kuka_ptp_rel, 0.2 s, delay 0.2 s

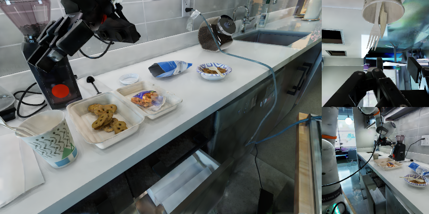R joints -8 13 27 -111 64 127 -109, 584 356 228, 6 84 -54, -100 7 0, 40. Camera 242 450 303, 52 -65 -56, -81 -58 -8

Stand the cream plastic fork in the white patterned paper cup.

GRIP(40.2)
